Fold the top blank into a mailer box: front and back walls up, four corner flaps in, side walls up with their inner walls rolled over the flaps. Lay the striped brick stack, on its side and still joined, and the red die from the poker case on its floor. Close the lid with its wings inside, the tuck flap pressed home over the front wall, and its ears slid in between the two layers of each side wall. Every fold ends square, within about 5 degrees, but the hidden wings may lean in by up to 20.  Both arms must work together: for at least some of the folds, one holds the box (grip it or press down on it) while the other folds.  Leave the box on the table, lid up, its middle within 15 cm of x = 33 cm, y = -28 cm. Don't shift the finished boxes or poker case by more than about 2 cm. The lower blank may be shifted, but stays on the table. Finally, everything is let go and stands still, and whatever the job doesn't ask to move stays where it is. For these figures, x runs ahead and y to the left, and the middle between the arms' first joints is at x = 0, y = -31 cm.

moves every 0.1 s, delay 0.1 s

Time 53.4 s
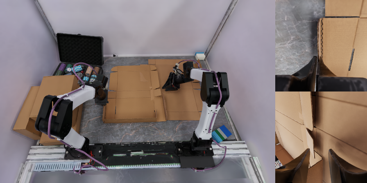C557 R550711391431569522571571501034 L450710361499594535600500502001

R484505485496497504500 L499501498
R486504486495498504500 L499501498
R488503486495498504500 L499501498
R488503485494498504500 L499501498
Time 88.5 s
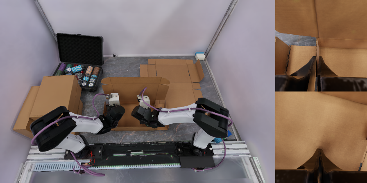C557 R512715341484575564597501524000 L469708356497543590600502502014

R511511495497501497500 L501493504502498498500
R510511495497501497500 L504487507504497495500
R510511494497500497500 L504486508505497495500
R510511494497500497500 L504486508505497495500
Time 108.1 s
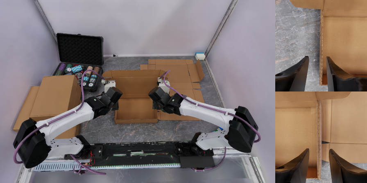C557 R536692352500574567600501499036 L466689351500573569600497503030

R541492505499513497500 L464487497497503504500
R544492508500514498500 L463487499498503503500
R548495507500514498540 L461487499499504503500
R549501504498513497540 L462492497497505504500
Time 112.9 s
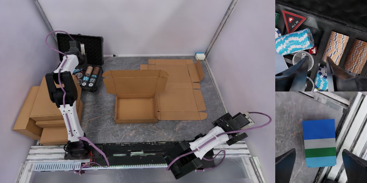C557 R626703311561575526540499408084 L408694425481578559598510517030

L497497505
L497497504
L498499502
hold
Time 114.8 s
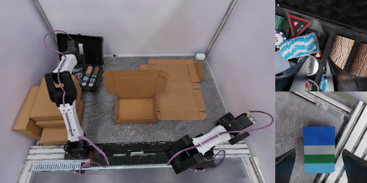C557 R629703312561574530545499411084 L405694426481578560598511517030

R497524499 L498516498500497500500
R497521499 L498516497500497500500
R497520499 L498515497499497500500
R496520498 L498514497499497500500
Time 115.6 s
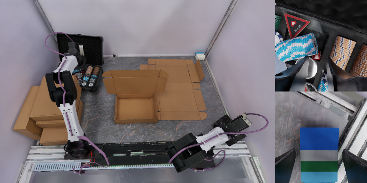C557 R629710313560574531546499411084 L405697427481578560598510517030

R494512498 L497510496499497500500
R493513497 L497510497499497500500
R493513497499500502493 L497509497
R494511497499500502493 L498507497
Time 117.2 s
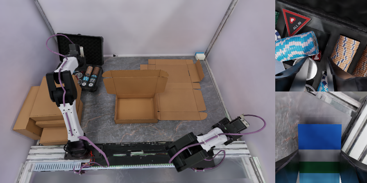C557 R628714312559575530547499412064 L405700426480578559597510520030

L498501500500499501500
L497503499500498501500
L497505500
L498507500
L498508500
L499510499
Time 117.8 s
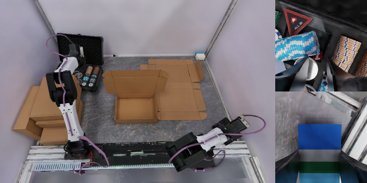C557 R628714312559574531547499412064 L404700426479578558597511521030

L499510499
L500510500
L500508500
L500506501
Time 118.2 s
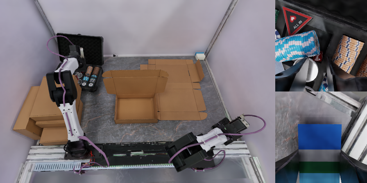C557 R628714312559574531547499412064 L404702425478578558597511521030

L500505500
L501505499
L500505499500500499494
L501505499500500499494
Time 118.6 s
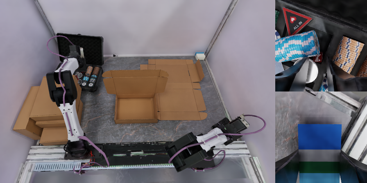C557 R628714312559574531547499412064 L404702426478578559597511521030

L501505499500500499488
L500505499499500500488
L500504498499500500488
L500504497499500500491
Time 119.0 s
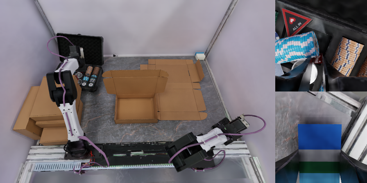C557 R628714312559574531547499412064 L404702426478577560597511522016

L500503497499500500492
L500503497499500500495
L500503497499500500495
L500503497499500500504
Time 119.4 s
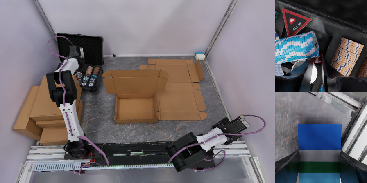C557 R628714312559574531547499412064 L404702426478577560597511522015

L500503497
L500503497
L500503497
L500503497
L500503497
L500503497
L500503497
R499478501 L502491495
R499455501 L503478493
R496444510500497500490 L505468490
R496439521501495498490 L507458488
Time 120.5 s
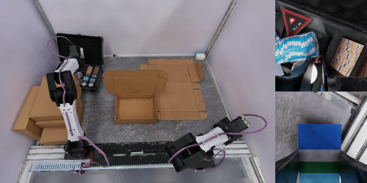C557 R627709312557576530547499412064 L404702426478577560597511522015

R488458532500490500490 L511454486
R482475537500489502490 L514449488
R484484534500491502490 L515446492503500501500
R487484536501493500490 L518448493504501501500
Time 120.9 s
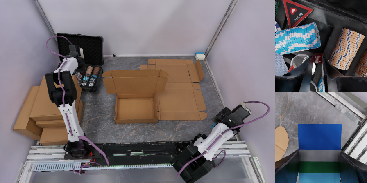C557 R623698322553576539560499420064 L404700422478580555597511522015

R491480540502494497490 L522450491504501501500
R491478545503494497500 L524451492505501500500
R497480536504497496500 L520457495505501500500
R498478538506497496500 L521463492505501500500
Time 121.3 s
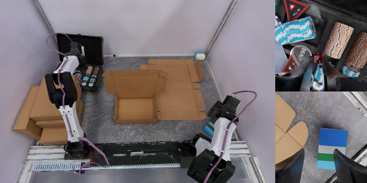C557 R617697331545579542570498428053 L408695420478581555597511522015

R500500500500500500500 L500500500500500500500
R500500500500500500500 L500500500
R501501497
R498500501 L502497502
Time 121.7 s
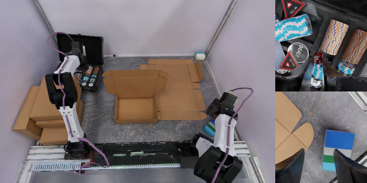C557 R615698334543580542572498430053 L410694419478581555597511522015

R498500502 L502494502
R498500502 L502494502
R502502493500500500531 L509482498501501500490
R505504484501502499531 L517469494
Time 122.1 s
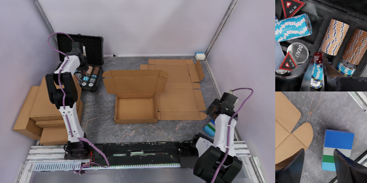C557 R615698334543580542572498430057 L410694419478581555597511522015

R505504482502502499523 L519466493
R505503482502502498500 L529462489
R504502486502501498500 L539456487505501500490
R503503488501501498500 L540455485506500500490
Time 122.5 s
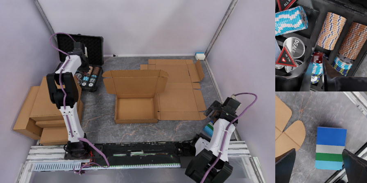C557 R617699328546579541568499427084 L414694417478583551597512522015

R502505489501501498500 L542457479506502500490
R502505492502501498500 L539466472505503500490
R502505494502502499500 L534475470503504500490
R502506496502502499500 L528478465503505499490
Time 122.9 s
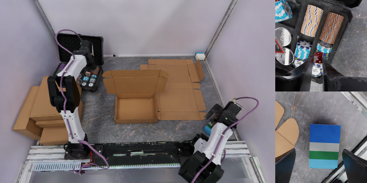C557 R618701325548578541567498425084 L425687414480581556598511519015

R503506499503502498500 L523477462505507499490
R503506501503501497500 L517477465506506499490
R504508503503501497500 L513475465508507498490
R506510505503500497500 L511475467509509498490
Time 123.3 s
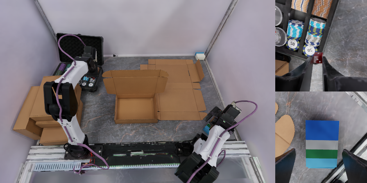C557 R617704322549577540565499424084 L432686399483582554598511514015

R507513506503500497500 L509480461508510498490
R507515506504500497500 L509481458508511498490
R507515507504500496500 L510481459508512497490
R508515507504500496500 L511483459508513497490
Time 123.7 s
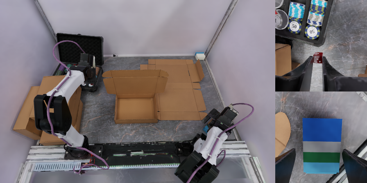C557 R617711322548578540565499424084 L432684386486580558599510510015

R508507508504500496500 L511485474507511498490
R508500509504500496500 L511487473506511498490
R509493509504500496500 L511488470505511498490
R508493508504500496500 L510491459505512498490
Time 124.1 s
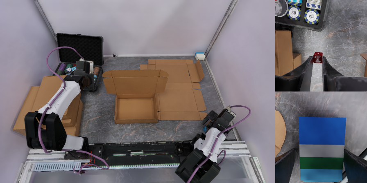C557 R617715322549578540564499424084 L432682375491578562600509504015

R506494506503500497500 L510489469505511498490
R505495506503500497500 L510490467504512498490
R504496505502500498500 L511495463502512499490
R503497503 L511500458500512499490
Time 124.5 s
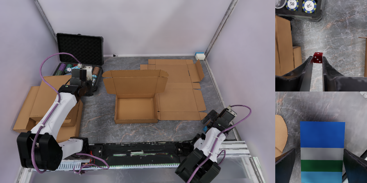C557 R618714323550576542564499424084 L433680365495574567600507498015

R502498502501500499493 L520499457501514499490
R501499501500500499493 L530500460501515498490
R500499501500500500486 L527503470499513499490
R500499500500500500486 L532506479499511499490
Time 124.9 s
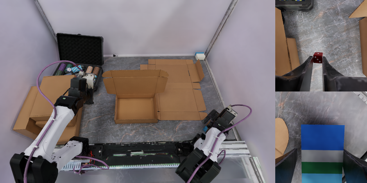C557 R619714324551575542564499424078 L437680356502572569599507490015

R500500499500501500486 L534506488500508499490
R500500499500501500486 L539508490500508499490
R500500499500500500487 L536505494502506498490
R500500499500500500487 L528501500503502498490
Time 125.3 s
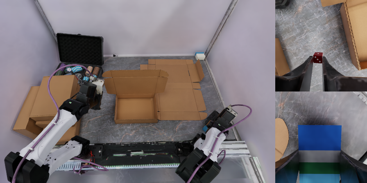C557 R619714324551575542564499424064 L450683349513574566596507474015

R500500499500500500493 L523498502504500498490
R499500500500500500493 L520497503504500498490
R499500500500500500493 L517496503504500498490
L514496503504500498490
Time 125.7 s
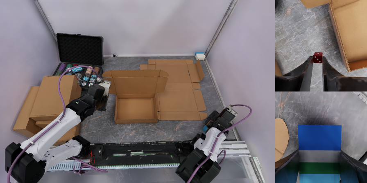C557 R619714324551575542564499424064 L456685349515573566596507472015

L513497502503500498490
L512497502503501498490
L512497501503501498490
L512497501503501498490
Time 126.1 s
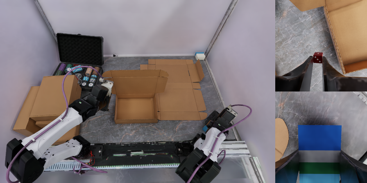C557 R619714324551575542564499424064 L460685349516572567596506471015

L510496501502501499490
L507496501
R500501498 L505496501
R500501498 L504494501503501498490
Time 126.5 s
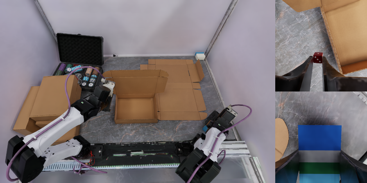C557 R619714324551575542564499424064 L461686349516572567595506471015

L505493501503501498490
R499501499 L504493501503501498490
R499501499 L504494501
L502495501
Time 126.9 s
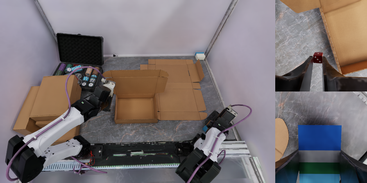C557 R619714324551575542564499424064 L462686349517572568595506470015

R499501499 L501496501
L500497500
L500499500
hold
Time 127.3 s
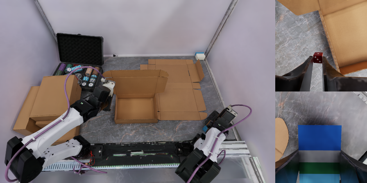C557 R619714324551575542564499424064 L463685350518570569595506470015

hold
hold
R500485501 L515502502
R500470501 L530504504
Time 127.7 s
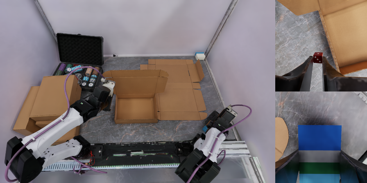C557 R619714324551575542564499424064 L463684350518570569595506470015

R500463501 L537504505499499501490
R501456506501499499490 L541499510
R499457510 L542494515502496497490
R497466509 L537488515504496496490
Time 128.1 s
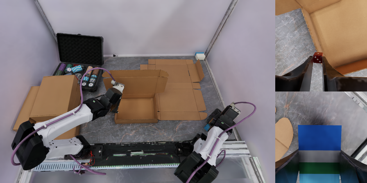C557 R618705323551575542565499424064 L473690349516574565594508467015

R491471519501494500490 L535497514504496496490
R487475525501491500490 L533506512503496497490
R483477535501489500490 L527517511502496498490
R482477542503489499490 L521522510502497497490
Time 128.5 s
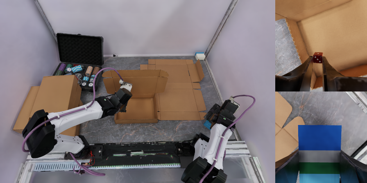C557 R615699327547576544570498428064 L482691351516573566594508468015

R487479538504493498490 L515518511503497496490
R488480539505495498490 L508525508503497497490
R489477544507495497490 L503537504
R489475546508495497490 L501541502
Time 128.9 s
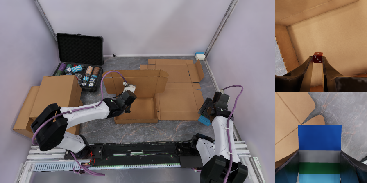C557 R606698336537581546581496441064 L487700353517572567595506470015

R485473549510493497490 L501534502
R482474549510492497490 L503522504
R486477540510494498490 L504511505502499498490
R479478535509493498490 L502506503
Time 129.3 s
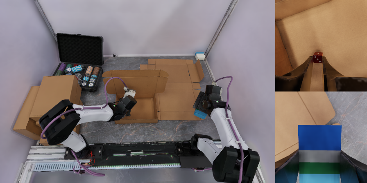C557 R600696346532580550587496451064 L487710353516573567595507470015

R473479529509492499490 L500504502
R477480525509494499490 L498504500
R471482518508493500490 L497505499
R469483512508494500490 L496506499
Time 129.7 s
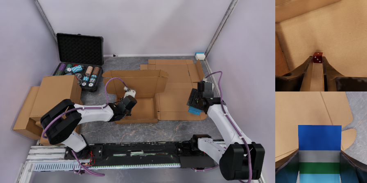C557 R592695351527580554592496461064 L488710354517571568595505471015

R469484510507494500490 L496505499
R464484506507493500490 L497505499499500501516
R464485503506494500490 L498502499500500501516
R466485502506495500490 L499501500500500500515
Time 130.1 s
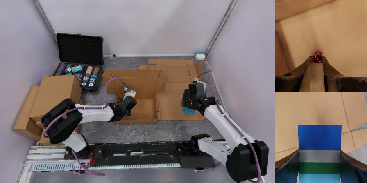C557 R582694351521579558595497470064 L487711353516572568595506471015

R461485502506494501490
R462485502506495501490
R463485503505496501490
R461487503505495501490
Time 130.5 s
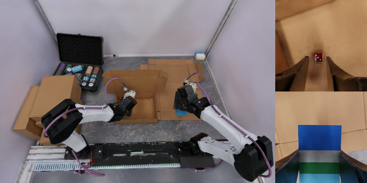C557 R568694349513578561599497484064 L487711353516572568596506471030

R461487503505496501490
R463488502505496502490
R462487504505495502490 L500485498
R462487505505495502490 L500470496
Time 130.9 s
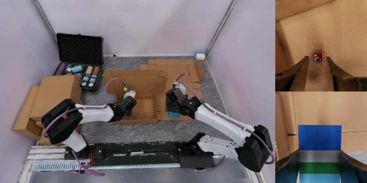C557 R557694347507578562600496493064 L487711353516572568596506471030

R460487506505495502490 L500458495
R456487509505493502490 L499446497504501497500
R453486512505493503490 L496444498507502496500
R456486515505494504490 L491454497507502497500
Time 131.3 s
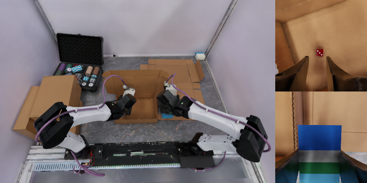C557 R545694345502579562600495504064 L487702352517571569596505471030

R452485518506493505490 L481462498510503497500
R450485519506492505490 L472468500512504497500
R451485518506492505490 L468474501513505497500
R452486518506492505490 L464476505514505496500
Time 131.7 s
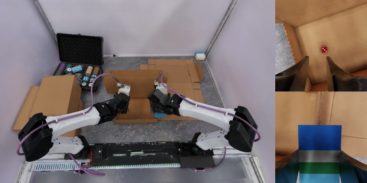C557 R535694346498579561599495511064 L483692351522564574595503469030

R454487517505493505490 L466475508515506494500
R455487516505494504490 L467476507515508494500
R456493515505496504490 L468474508516510493525
R459500513505497504490 L471472510518512492525
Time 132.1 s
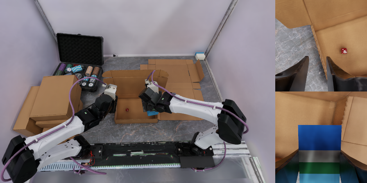C557 R522694350493578562598495518064 L467686353524550583596502471033

R468501512504499504490 L481478508515512494518
R474510511505500505490 L489480516517514494500
R477516512505501506490 L497481525519516493500
R480525511506501506490 L501484536519516493500
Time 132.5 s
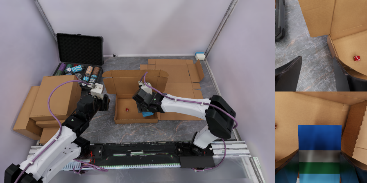C557 R515699351492579561598494521064 L456680357528535589595500470055

R486536507505501504490 L506482543519515493500
R491538505504501503490 L516476542520516493500
R490527507505501504490 L518472529518514495500
R488516509506502506490 L514469516517511496500
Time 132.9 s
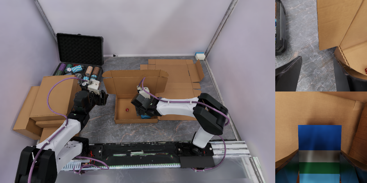C557 R514711351492579561597494521064 L453685368535530589593497464055

R487505509506502506490 L511466507516508497500
R491504506504501504490 L508474504511506498500
R494503504503501502490 L506481502508505499500
R497503502 L505486500506505500500
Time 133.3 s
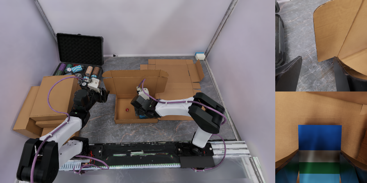C557 R512713352489577563598497521064 L455681371539521590592498460055

R498502501502501501516 L504487500505504500500
R498502501501501501516 L502491500504502500500
R498502501501501500514 L501495501
R498500501 L500498501
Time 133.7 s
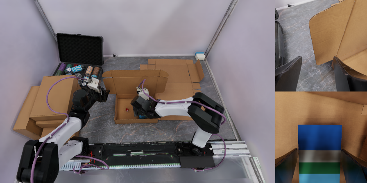C557 R512714353488576564598498521077 L456678371543517589590500457055

R498499501
R498497502
R499497502
R499483500
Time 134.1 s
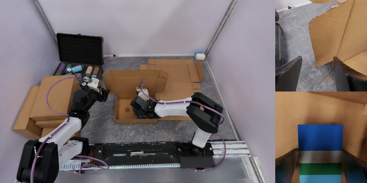C557 R512714352489576564598497520078 L456677371543515589590501456055

R499468498
R499458496
R500445496503499503500
R504441496506498503500
